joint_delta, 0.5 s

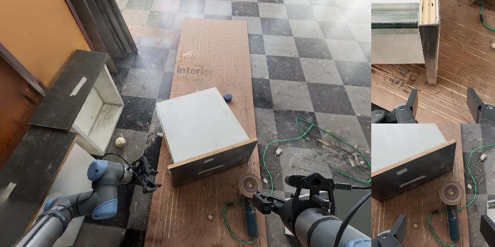R joints -72 -53 -112 -78 83 15, 365 -308 543, 47 1 -88, 1 -100 -1, 88. L joints -72 -96 -136 -41 52 80, 447 81 194, 14 -60 -79, -90 -41 15, 61. Camera 256 -72 1091, 49 5 -87, 11 -99 0

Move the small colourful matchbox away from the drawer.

L478343487699467465499
